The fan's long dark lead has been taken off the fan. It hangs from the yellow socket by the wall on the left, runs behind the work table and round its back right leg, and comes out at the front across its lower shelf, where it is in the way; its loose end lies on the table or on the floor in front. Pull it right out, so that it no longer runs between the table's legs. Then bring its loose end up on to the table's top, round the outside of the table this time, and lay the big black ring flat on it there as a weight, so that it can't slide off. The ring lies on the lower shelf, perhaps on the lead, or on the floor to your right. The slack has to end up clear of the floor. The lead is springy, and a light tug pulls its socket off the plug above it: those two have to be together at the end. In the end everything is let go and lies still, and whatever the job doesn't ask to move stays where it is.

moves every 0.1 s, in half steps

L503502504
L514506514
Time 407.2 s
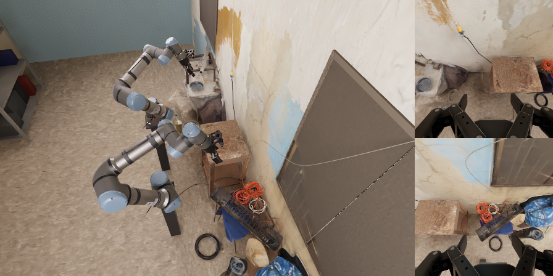C551 R520783447548587513523502403087 L475787648547588507519497402088

L528514530500500498500
L549524550
L570538569497498494500
L591554586497498494500
L611570600495498493500
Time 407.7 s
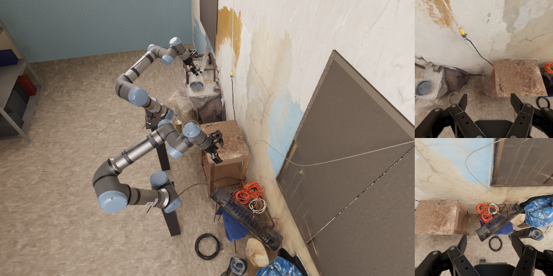C551 R520783447548587513523502403087 L481790655548588507520497402088

L626590610495498491500
L641612614495498491500
L651634614492498489500
L658658607492498489500
L661680599492498489500
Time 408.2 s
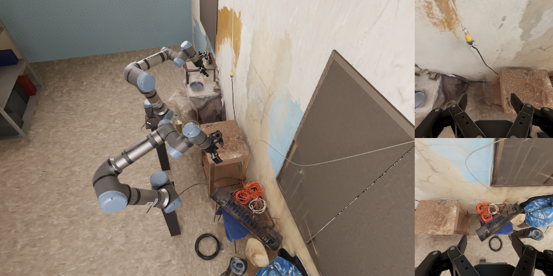C551 R520783447548587513523502403087 L504808673552585505521493402088

L623644570495498491500
L621658558493498491500
L617674544493500491500
L624702533490500489500
L624728519490500489500
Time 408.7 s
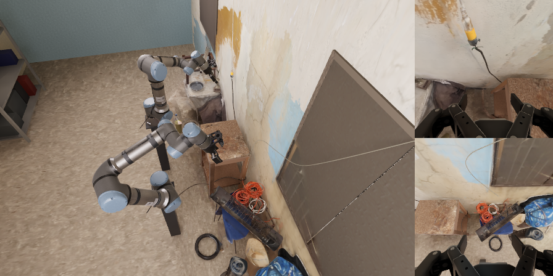C551 R520783447548587513523502403087 L523833683557582502521488403088

L594682509493500491500
L584690494493500491500
L574696480493500491500
L570712466491500491500
L562722451491500491500
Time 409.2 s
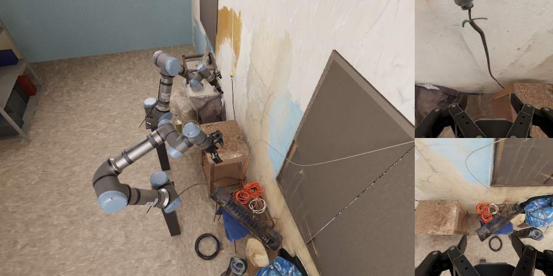C551 R520783447548587513523502403087 L537864682561580499520483404088

L550722438489500491500
L536712428491500491500
L524696424491500491500
L511676422491500493500
L504652425491500493500
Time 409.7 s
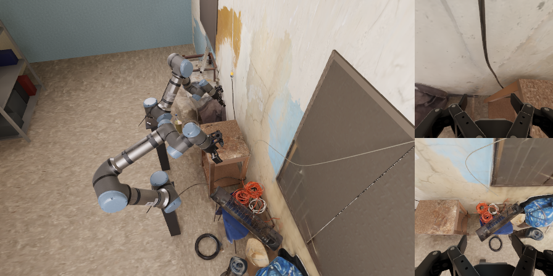C551 R520783447548587513523502403087 L542894672564577495519477405088

L498628432493500495500
L496600442494500497500
L494572458
L496546472
L498526484
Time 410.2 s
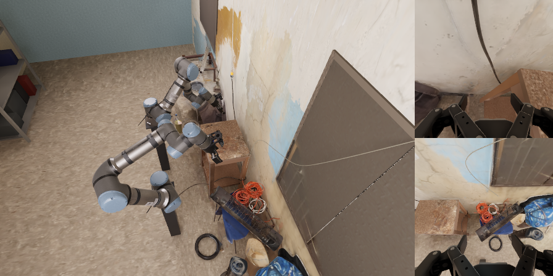C551 R520783447548587513523502403087 L542909665565575493519474405088

L499514490
L499506494
L499504496
hold
hold
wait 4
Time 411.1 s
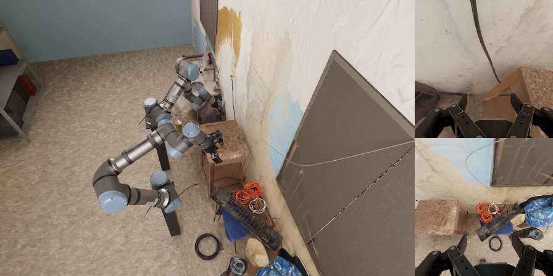C551 R520783447548587513523502403087 L542910664565575492519474405088

L510504499499498492490
L522510497496498484490
L532514498493496477490
L536516497492496473490
L540518498492496471483
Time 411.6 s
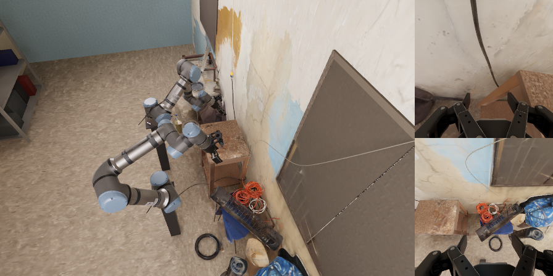C551 R520783447548587513523502403087 L545912663571570491518470406078

L542520498492496471489
L542520496492496469489
L540520496490496471489
L540520496490496471482
L542520496490496471489
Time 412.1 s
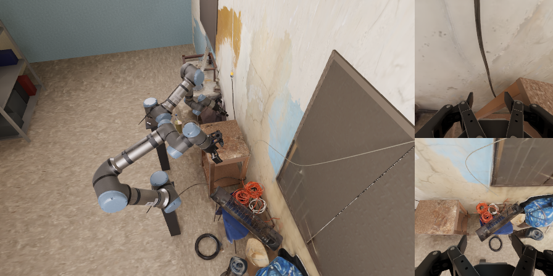C551 R520783447548587513523502403087 L551915662581557490515463408067

L542520496490496469489
L542520496492496471489
L542520496492496471482
L542520494492496471489
L542520494492496471489
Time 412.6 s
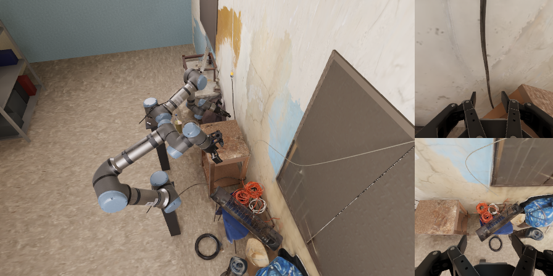C551 R520783447548587513523502403087 L558918662589544490511457410053

L540518494492496473489
L532514496493498477494
L530512496494498483487
L528510496496500488487
L528510498497500492487
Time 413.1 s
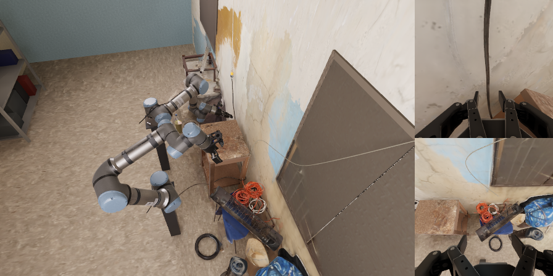C551 R520783447548587513523502403087 L563920661594533489507453412042

L526510498499500494490
L526508498499500494492
L524508499
L522506499
L520506499499498496500
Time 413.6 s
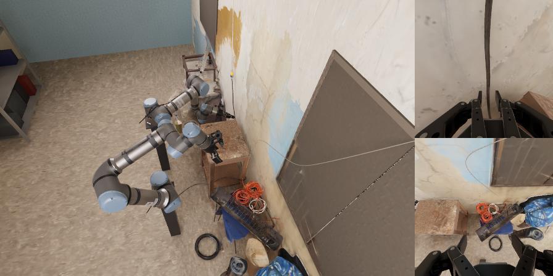C551 R520783447548587513523502403087 L566921660595531489505452412031

L518506499
L516504500
L514504500
L512504500500500498500
L510504501
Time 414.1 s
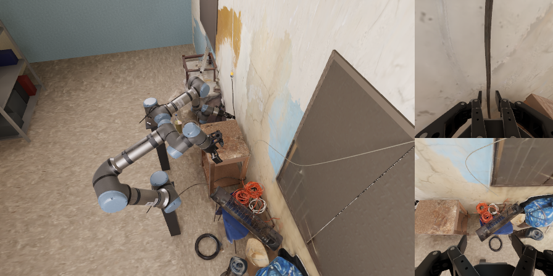C551 R520783447548587513523502403087 L569922660595529489505452413031

L510504501
L510504501498500498500
L510502501
L508502501
L508502499
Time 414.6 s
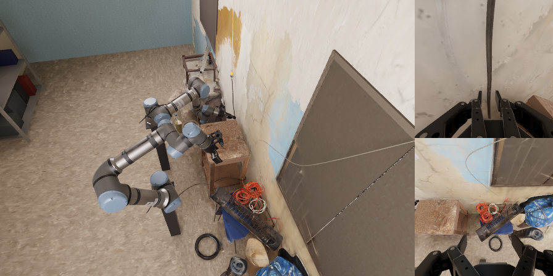C551 R520783447548587513523502403087 L570922660595529489505451413031

L508502499500500498500
L508504499
L508504501
L508502501
L508502501500498498500
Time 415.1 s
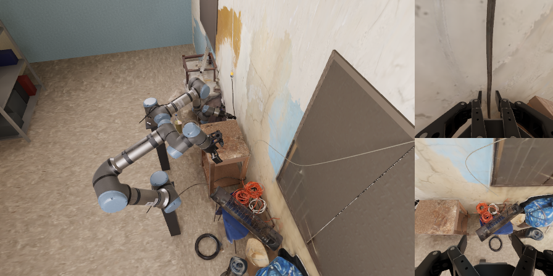C551 R520783447548587513523502403087 L571923660595528489504451413031

L508502501
L506502501500498498470
L504500501500500498470
L502500502500500498470
hold
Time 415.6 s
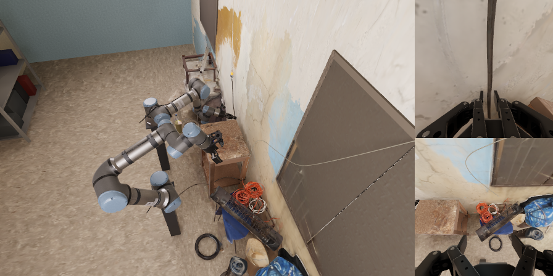C551 R520783447548587513523502403087 L572923660596527489504451413017

L500500502500500500476
L500500502500500500491
L500500502500500500493
L500500502500500500493
L500500502500500500493
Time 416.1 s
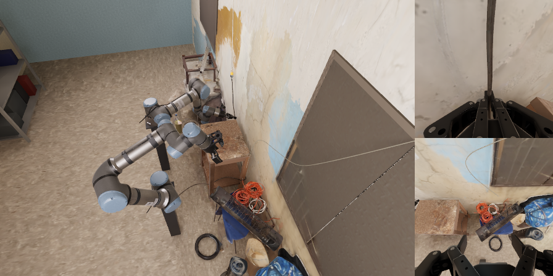C551 R520783447548587513523502403087 L572923660596527489504450413008

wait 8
L500492500
L503468506494498501493
L504430514486496502493
L505380522478494503493
L502332526470490504493
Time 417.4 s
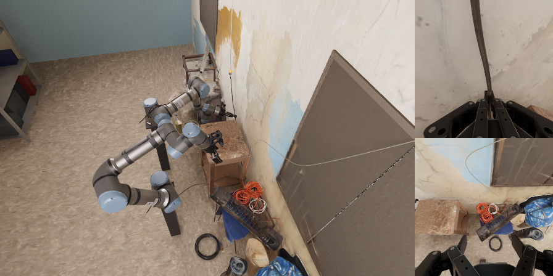C551 R520783447548587513523502403087 L572916661596527489506446416008

L493292525462488505493
L481258521454486504493
L463234511448484505493
L467290507458488504493
L451284495456488504493
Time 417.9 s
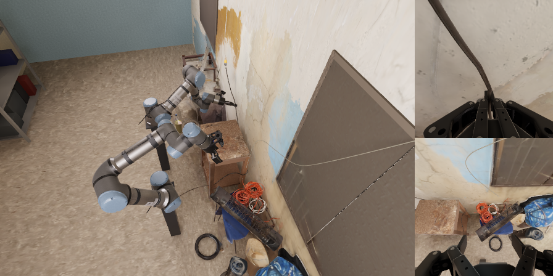C551 R520783447548587513523502403087 L569883664596528489513429431008

L435280483454486504493
L417266469448486505493
L429314472458488504493
L416318459456488504493
L408330450456486504493
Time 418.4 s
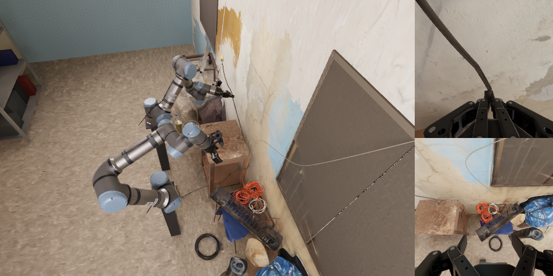C551 R520783447548587513523502403087 L559853660595528489519415450008

L397334440456486504493
L394346434456486504493
L398368434460488504493
L413394441466490503493
L433424455474492504493
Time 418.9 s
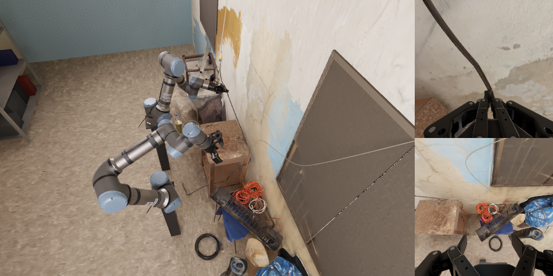C551 R520783447548587513523502403087 L544832651596527489523407471008

L455452470484494502493
L473472484490496501493
L487484492
L494490497
L496494501
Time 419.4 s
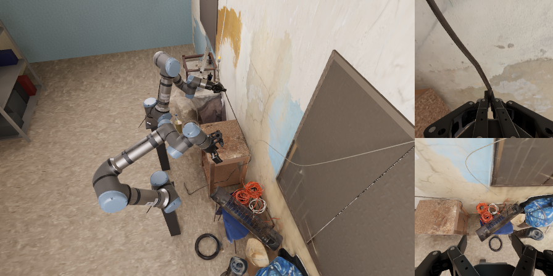C551 R520783447548587513523502403087 L540828648595528489525406477008

L498494500
L498496500
hold
hold
hold
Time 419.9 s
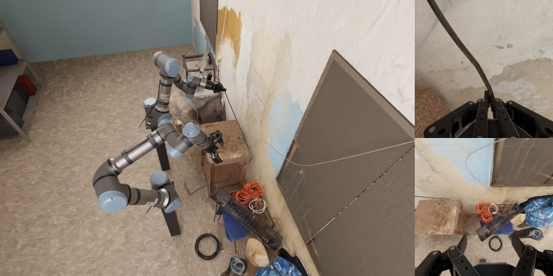C551 R520783447548587513523502403087 L540827647596528490525406477008

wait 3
L505496503
L518480514496498499493
L538454527492494497493
L561418544485490494493
L582378555479486491493
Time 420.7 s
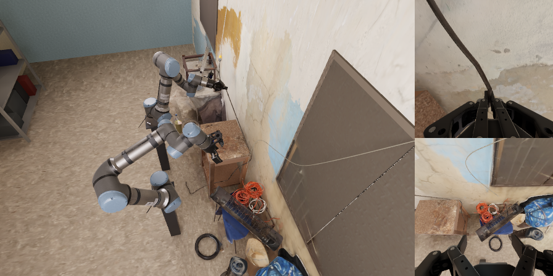C551 R520783447548587513523502403087 L544822651596526491524405480008

L600334565470484490493
L613290569464482487493
L590324552470486488493
L592290548466484485493
L590252538461484481493
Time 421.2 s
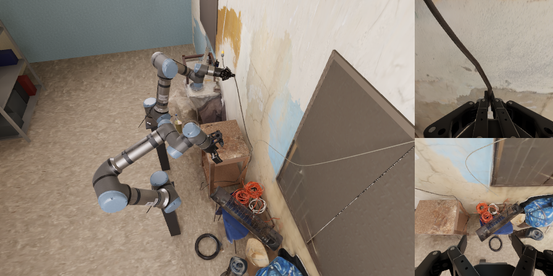C551 R520783447548587513523502403087 L558796660598519496519402498008

L570296526468486486493
L569250519463486481493
L559210506457486478493
L544260500465490483493
L535220487458490478493
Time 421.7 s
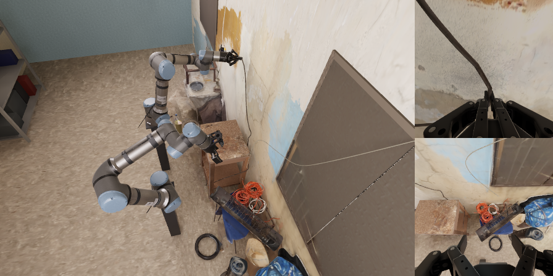C551 R520783447548587513523502403087 L569758664600509501509402519008

L520292485469492484493
L508248473463492479493
L492210457456492476493
L490260461465494479493
L472232447460496475493
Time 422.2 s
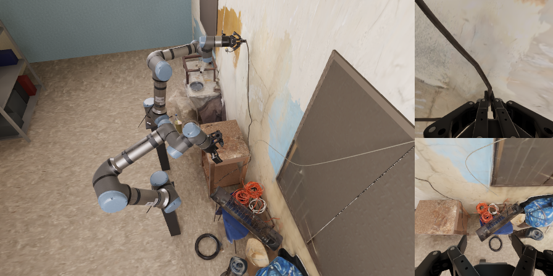C551 R520783447548587513523502403087 L570720660600498504497407537008

L476304457469498482493
L460280445465500481493
L444266435462500477493
L452312446471500482493
L441306440469502480493
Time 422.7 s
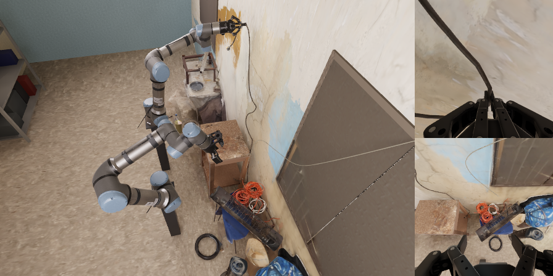C551 R520783447548587513523502403087 L564687652599488507487416553008

L439322440471502482493
L439338442473502484493
L449370451478502487493
L463412465484502490493
L477448477491502495493
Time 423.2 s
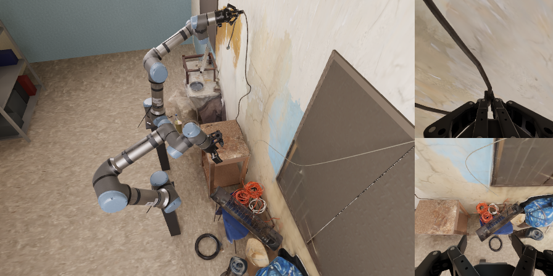C551 R520783447548587513523502403087 L557666645598482508481425563008

L488474488
L495488493
L497494494
L499496496
L499498496
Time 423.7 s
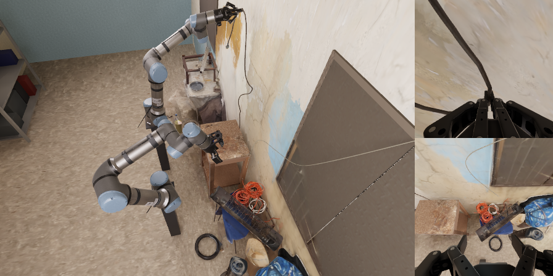C551 R520783447548587513523502403087 L555663644598481508481426564008

hold
hold
hold
hold
hold
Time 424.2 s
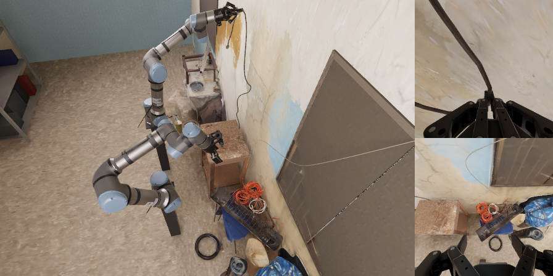C551 R520783447548587513523502403087 L555663644598481507481426564008

hold
hold
hold
hold
hold
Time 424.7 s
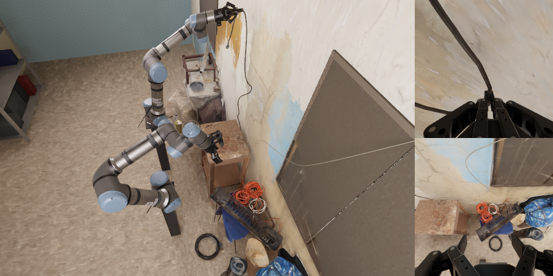C551 R520783447548587513523502403087 L555663644598481507481426564008

hold
hold
hold
hold
hold
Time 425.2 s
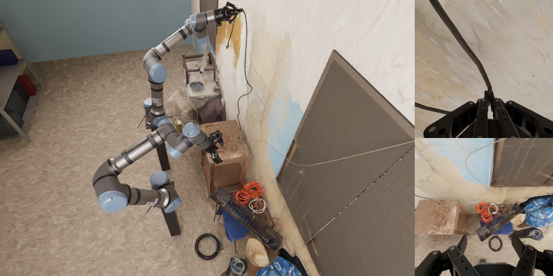C551 R520783447548587513523502403087 L555663644598481507481426564008

hold
R507500507
R526500527500496498500
R556502557499492496500
R594504598499488494500
R629512643499482492500
R658526692499476490500
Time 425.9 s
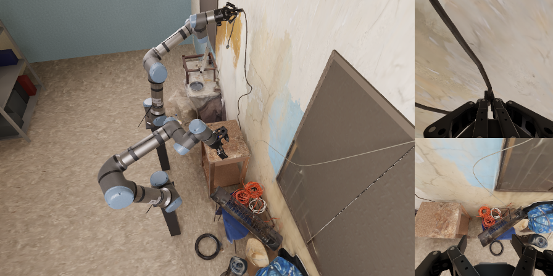C551 R530783457549586515527501404087 L555663644598481507481426564008

R630524662499480492500
R641542696501478490500
R650564733501474490500
R620556695501480492500
R628582739501474490500
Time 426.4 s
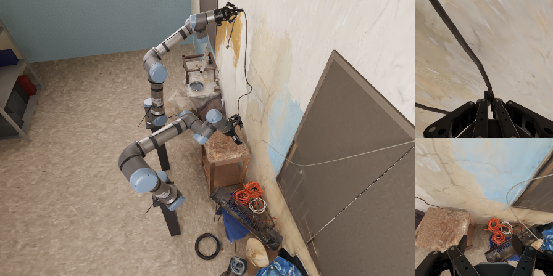C551 R551790487551584520538499408087 L555663644598481507481426564008

R590566681501482492500
R597596731501476490500
R569578678501482492500
R575614732501476490500
R553592678501482492500
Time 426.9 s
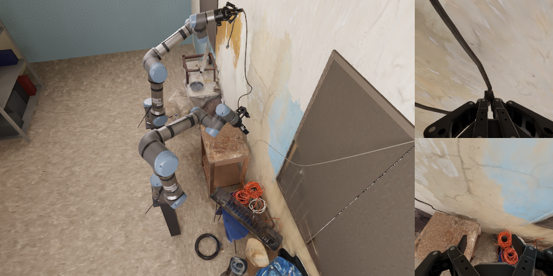C551 R565803518552581526548498412087 L555663644598481507481426564008

R553632733501476490500
R537606679501482492500
R530650728503478490500
R518618675501482492500
R508662717503478490500
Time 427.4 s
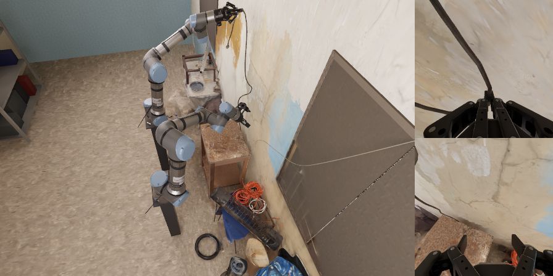C551 R571821548553579532557496418087 L555663644598481507481426564008

R501626663501482492500
R487668698503478492500
R468700717503476490500
R468668678503480492500
R451692685503478492500
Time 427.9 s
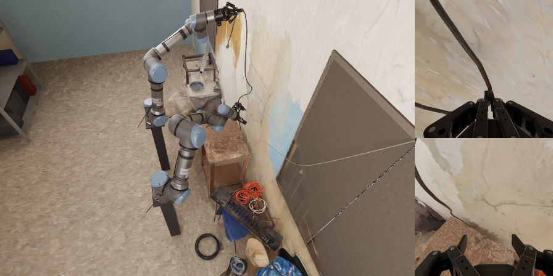C551 R569846578552576539565494425087 L555663644598481507481426564008

R438700676503478492500
R448660634503482494500
R439664628503482494500
R439654610503484494500
R439642595503486494500
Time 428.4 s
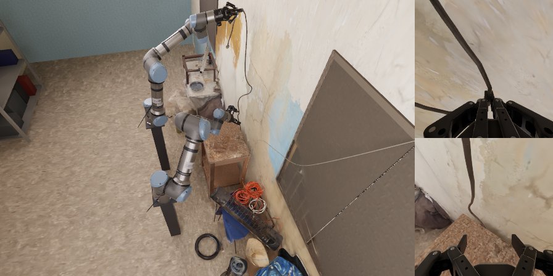C551 R562869597551573545572493431087 L555663644598481507481426564008

R450614574501488496500
R465578549501492496500
R478548529
R488526516
R493514507
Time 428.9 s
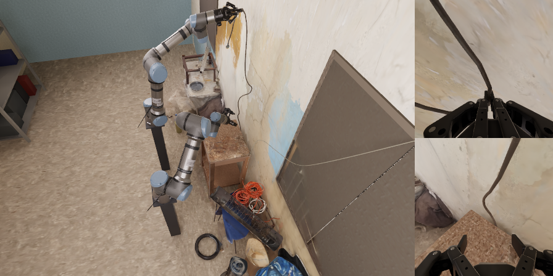C551 R556882606550572548575492434087 L555663644598481507481426564008

R497508505
R498504502
hold
hold
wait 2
R509504505499494492490
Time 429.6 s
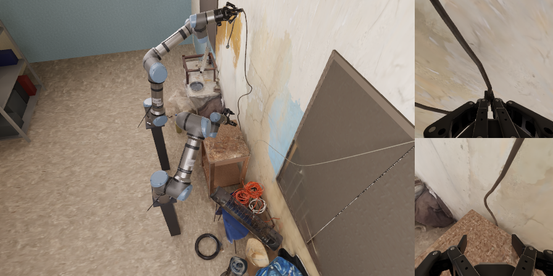C551 R555883607550572548575491434087 L555663644598481507481426564008

R518510510498490486490
R526518514497486478490
R524518513495488480490
R528520514495486477489
R531522516494484475490
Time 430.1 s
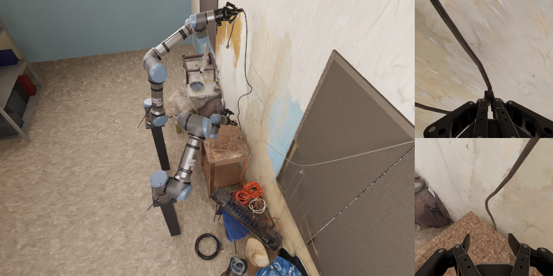C551 R558885609554568550578483440077 L555663644598481507481426564008

R533524518494482473490
R528520514497486476490
R531520516497484476489
R531522516496484474490
R533524518496482472490
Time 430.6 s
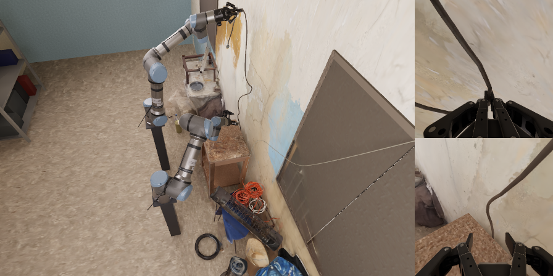C551 R562888611557562553580473446067 L555663644598481507481426564008

R528520514497486476491
R529522516497486476488
R529522516495486477489
R531522516495486477489
R531522516495486477489
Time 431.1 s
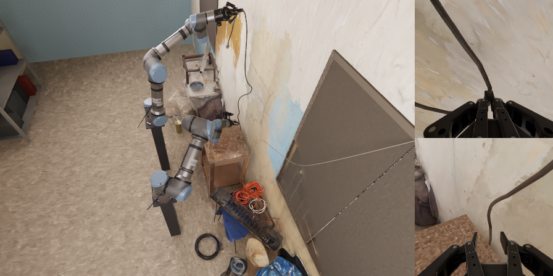C551 R566892614561555557579460454048 L555663644598481507481426564008

R524516513498490482500
R522516513498492486488
R520514513499494490488
R520514513499496494488
R520514513
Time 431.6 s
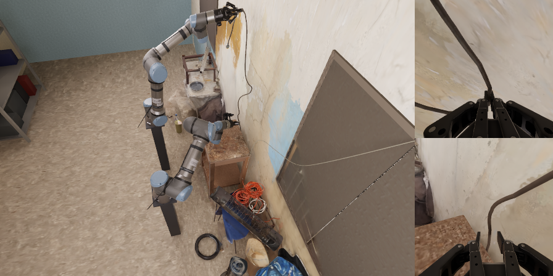C551 R570894617562551559578454458036 L555663644598481507481426564008

R518514512499498496500
R516514512
R516514510
R513512508500498498500
R513510508
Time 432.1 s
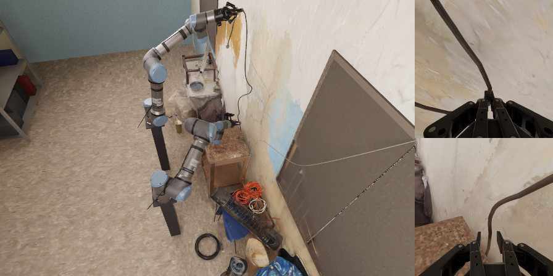C551 R572896619563550560578452459035 L555663644598481507481426564008

R511510507
R511510507500498498500
R509508505
R509508505
R508506503
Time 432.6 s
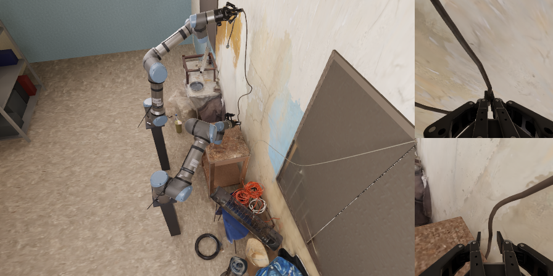C551 R573897620562550560578452459035 L555663644598481507481426564008

R508506503
R508506503498500498500
R506506503
R506506503
R506506503
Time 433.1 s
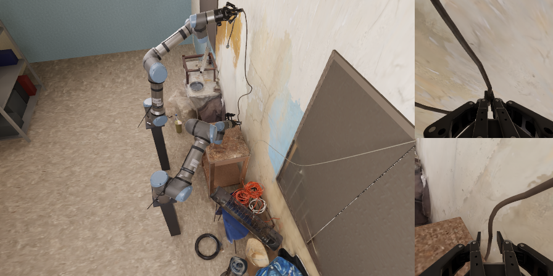C551 R574897621563549560577451460035 L555663644598481507481426564008

R506508503
R506508503500498498500
R506508503
R508506503
R506504501500500500464
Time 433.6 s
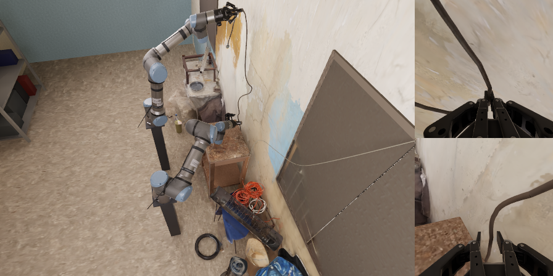C551 R575898621563549560577450461035 L555663644598481507481426564008

R504502501500500500464
R504502499500500500464
R502504498
R502504498500500500478
R502502498500500500492
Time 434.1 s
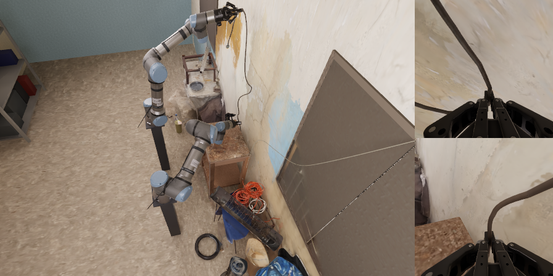C551 R575898622563549561577450461008 L555663644598481507481426564008

R502500498500500500492
R502500500500500500492
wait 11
R498496502
R497486510498498500492
R497470521494498501492
R495448533490496501492
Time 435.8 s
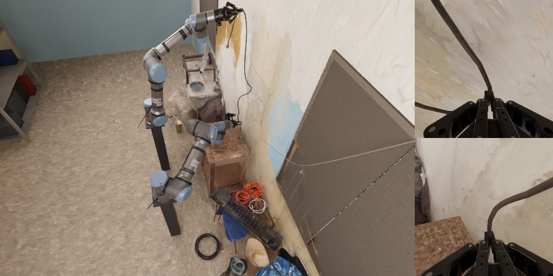C551 R575898622562550560578450462008 L555663644598481507481426564008

R493418547484494500492
R488394556480494501492
R483372563476492501492
R477350566472490502492
R468332563470488502492
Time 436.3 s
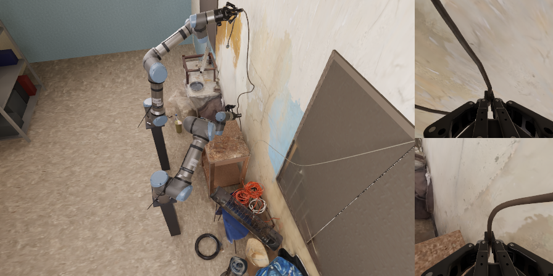C551 R573884630560558556579447470008 L555663644598481507481426564008

R459314556466488503492
R452298545464486503492
R442286532464486503492
R436276517462484503492
R427270500462484503492
